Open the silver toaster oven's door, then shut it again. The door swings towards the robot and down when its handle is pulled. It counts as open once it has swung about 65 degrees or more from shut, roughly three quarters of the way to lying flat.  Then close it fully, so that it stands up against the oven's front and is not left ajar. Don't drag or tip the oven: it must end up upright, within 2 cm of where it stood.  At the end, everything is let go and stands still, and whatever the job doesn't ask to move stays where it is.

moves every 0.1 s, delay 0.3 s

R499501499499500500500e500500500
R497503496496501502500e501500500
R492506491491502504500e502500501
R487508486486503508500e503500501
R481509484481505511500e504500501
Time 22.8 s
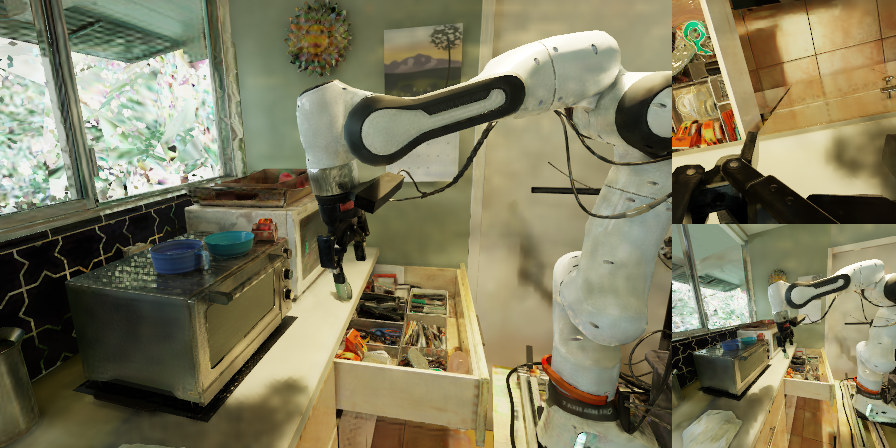C514 R505570423515598511452516414088e615495409

R476508485477507514500e506500501
R472505488475510517500e508500500
R468500493474513520500e510500500
R465494501473516523500e512500499
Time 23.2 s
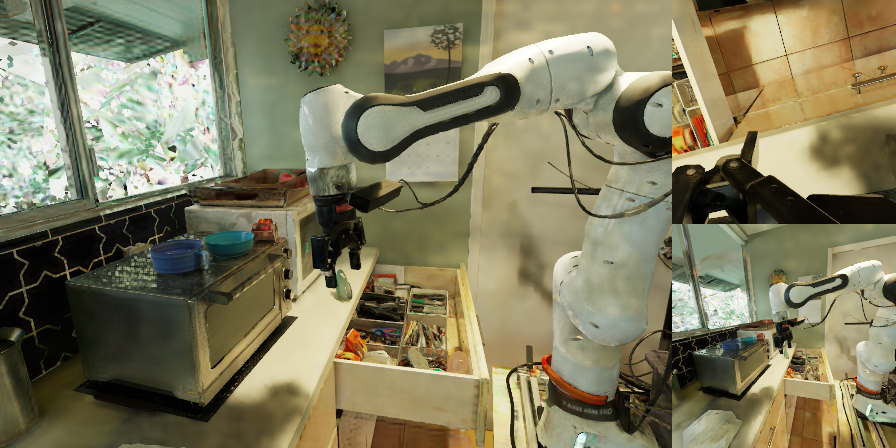C514 R500572417506600493447498415088e615495409

R464488512474520526500e514500498
R465483525476524527500e516500497
R468480539478528527500e517500496
R474479552480531526500e517501496
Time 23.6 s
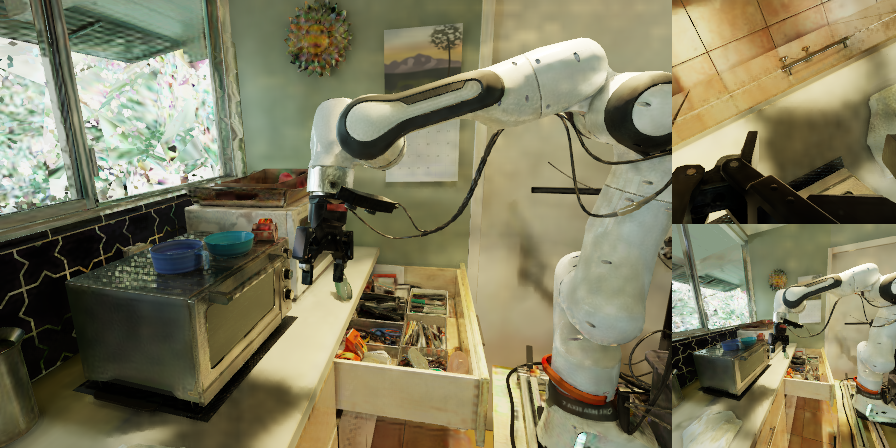C514 R487572416483592466439463430088e615495410

R482481563482533524500e517501495
R492485571485534522500e517501495
R501489576487535519500e516501495
R510494576489534516500e516501495
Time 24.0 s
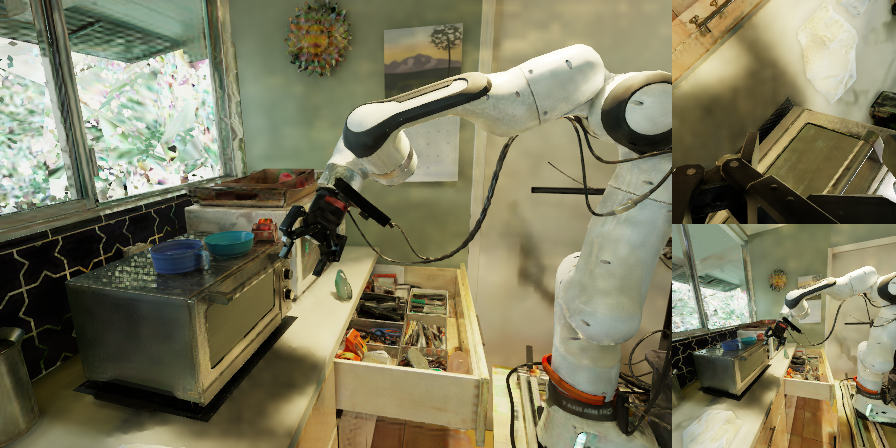C514 R476566429448574457436433463088e618495411

R518498571490532513500e515501494
R522501564492529510500e514501494
R524503553494525508500e513501494
R522503541495519506500e511501494
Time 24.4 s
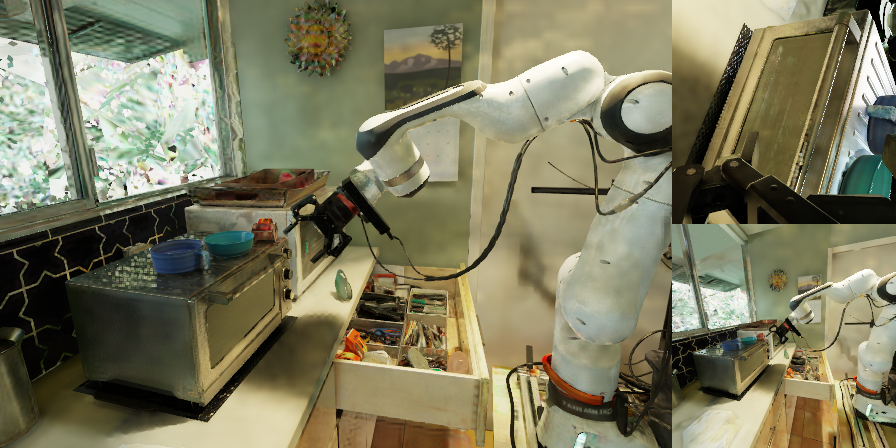C514 R475564453423557472442419496088e620495411

R518501526497513504500e510501495
R512499514499508502500e508501495
R508497506500504502500
R505496501
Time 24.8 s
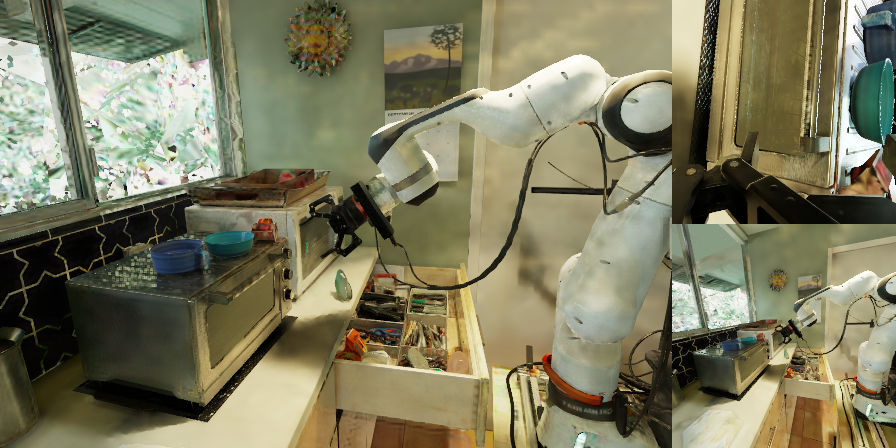C514 R480567468415551486447416514088e622495411

R505496500
R504496501
R504496501
R504497500
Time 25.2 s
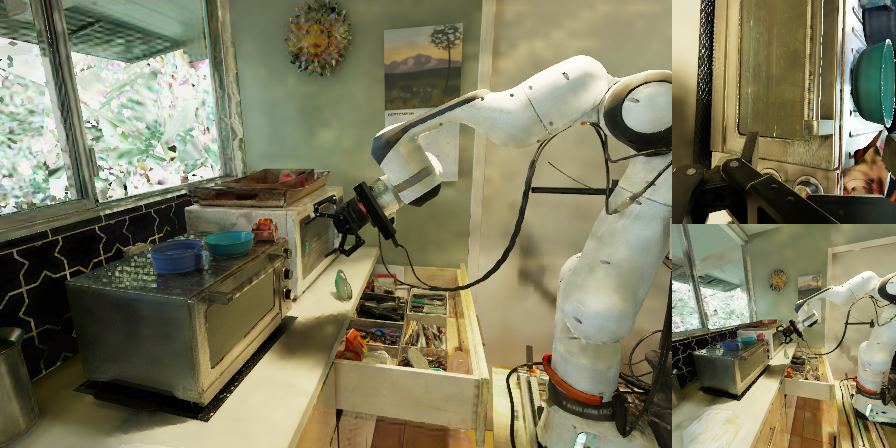C514 R481567469415551488448416515088e622495410

R503498500
R502499500
hold
hold
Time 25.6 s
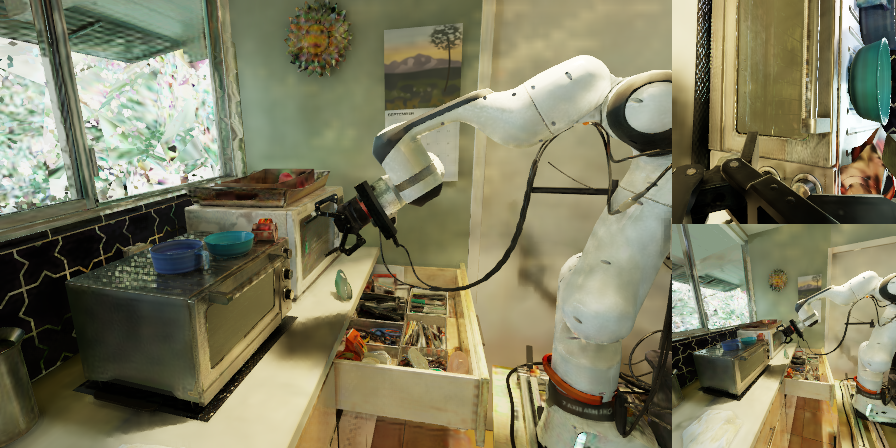C514 R481566469414550489449415516088e623496410

hold
hold
R487505492500501500482
R475509484500501500482
R465513477500501499485
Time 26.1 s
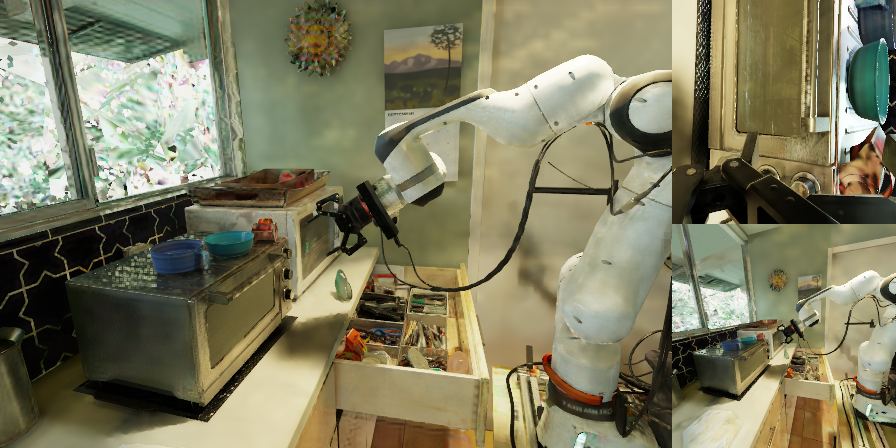C514 R482566470414549489449415515088e624496409

R456518477500501499478
R452518481500501499482
R452518487500501499482
R462513495500500499490
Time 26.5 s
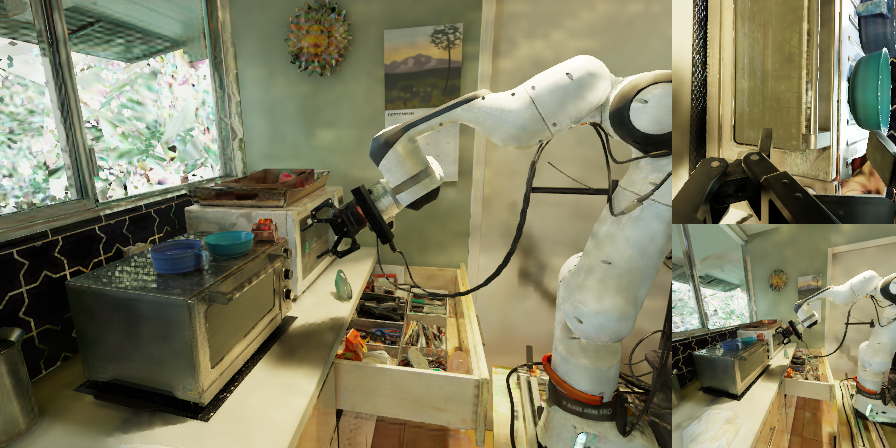C514 R476568463413549490450415516070e620495410

R466512500500500499490
R469510503500500500490
R471509502500500500493
R472509501
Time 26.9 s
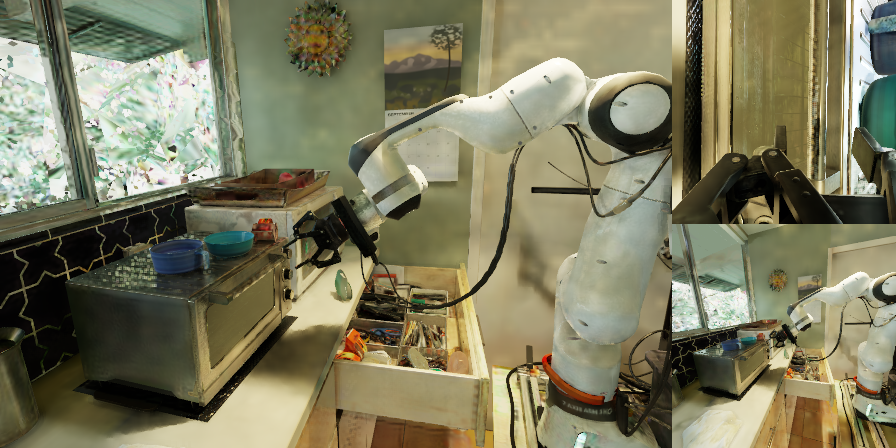C514 R468572459414550490449415516050e613495413

R475508500
R479506500
R481505500
R482504500
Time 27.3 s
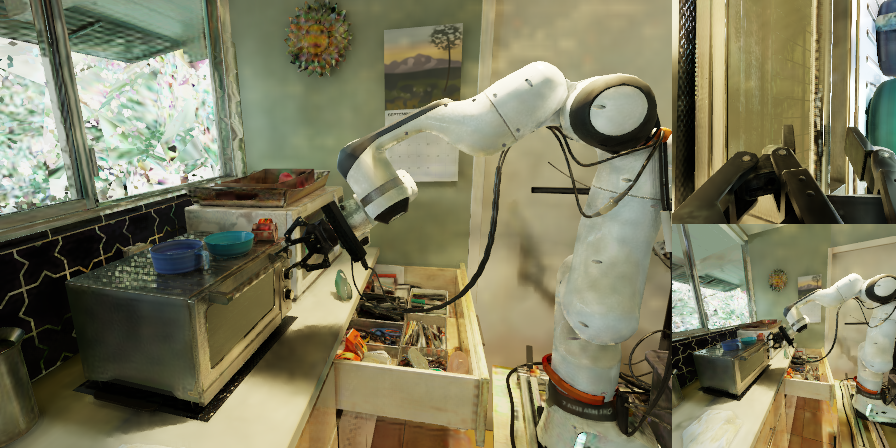C514 R462575459414550490449416517042e607496415

R481505500
R483504500
R484504500
R485504500
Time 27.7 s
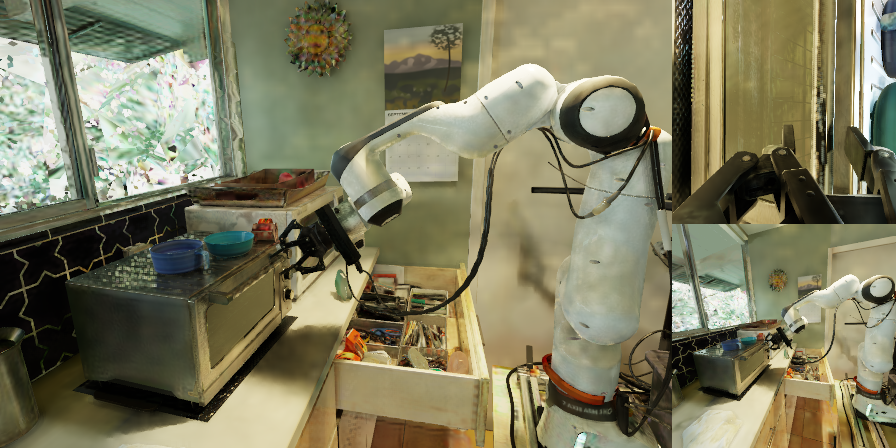C514 R460576459414550490449416517042e604496416

R487502500
R488502500
R489501500
R490501500
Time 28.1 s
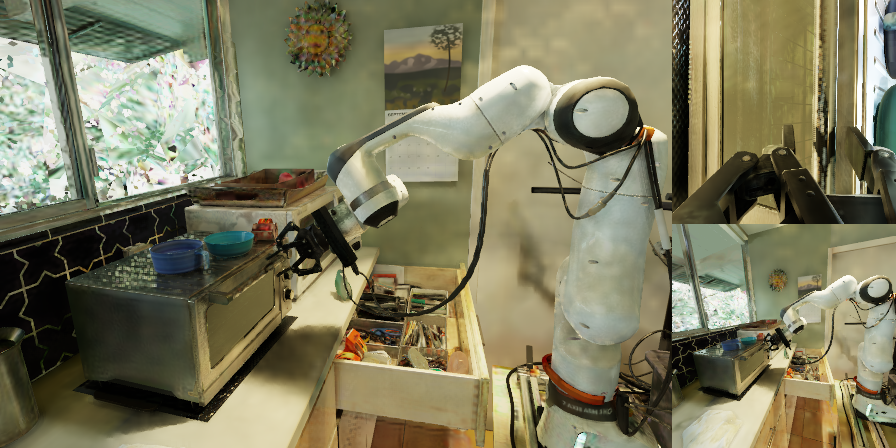C514 R458577459414550490449416517042e603496417

R490501500
R490501500
R491501500
R494501500
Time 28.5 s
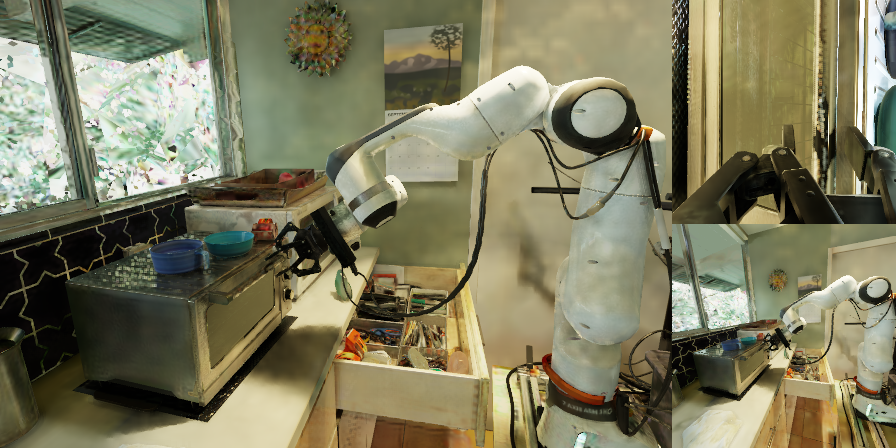C514 R457577459414550490449416517042e602497417

R497501501
hold
R501499501
R502498501
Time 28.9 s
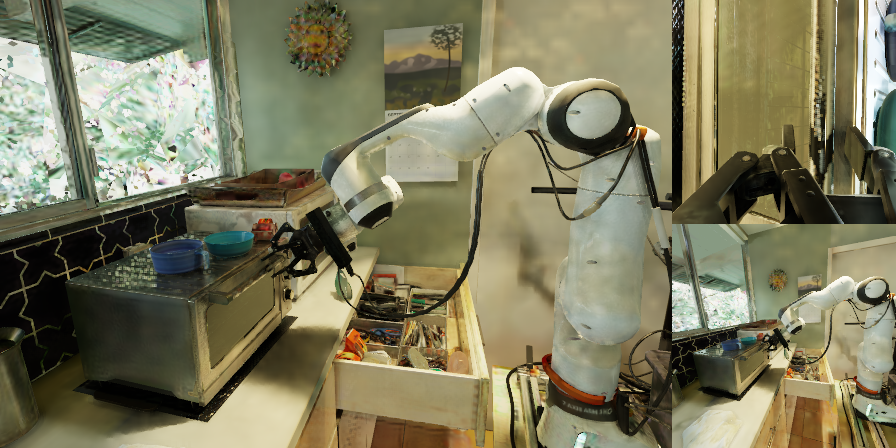C514 R455578458414550490449416516042e600497418

R502499500
R502499499
R501499499
R501499499
